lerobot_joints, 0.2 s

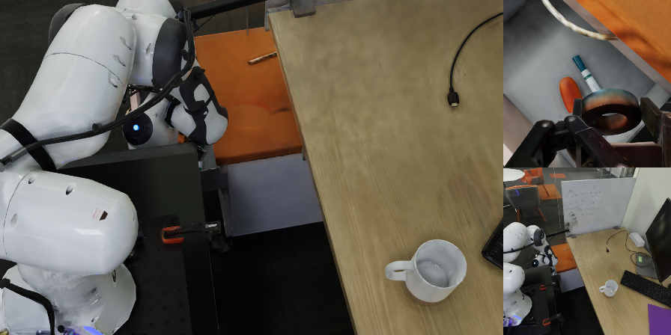R joints 69 89 1 -81 -154 163 -6, 488 -179 -260, 37 -27 -89, -69 -73 -6, 63. Camera -329 -210 1121, 47 -7 -88, -16 -99 0
{"j1.pos": 68.8, "j2.pos": 89.0, "j3.pos": 0.7, "j4.pos": -80.6, "j5.pos": -153.5, "j6.pos": 163.0, "j7.pos": -5.5, "grip.pos": 72}

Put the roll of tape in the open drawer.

{"j1.pos": 75.7, "j2.pos": 96.9, "j3.pos": -1.4, "j4.pos": -74.0, "j5.pos": -153.9, "j6.pos": 156.8, "j7.pos": -11.5, "grip.pos": 27}
